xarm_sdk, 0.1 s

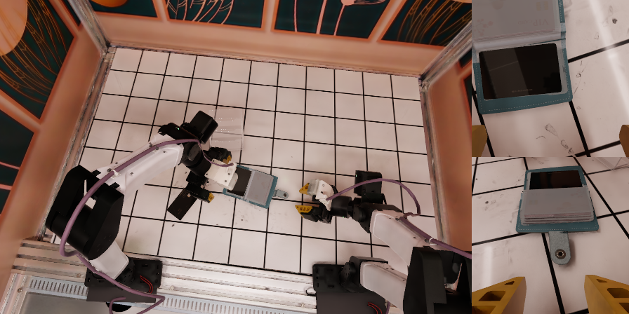R 207 -178 45, 25 82 -51, 95 -31 -2, 41. L 255 60 60, -16 -44 -89, -92 39 -3, 93. Camera 17 12 868, 36 0 -93, 2 -100 1
right.set_servo_cartesian([206.7, -177.5, 44.9, -177.7, -59.2, 70.1])
right.set_gripper_position(348)
left.set_servo_cartesian([254.9, 59.6, 60.0, -177.9, -27.6, -114.1])
left.set_gripper_position(799)

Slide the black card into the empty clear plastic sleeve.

right.set_servo_cartesian([206.7, -177.5, 44.9, -177.6, -59.2, 70.0])
right.set_gripper_position(344)
left.set_servo_cartesian([235.4, 102.1, 69.6, -177.8, -19.8, -116.9])
left.set_gripper_position(805)
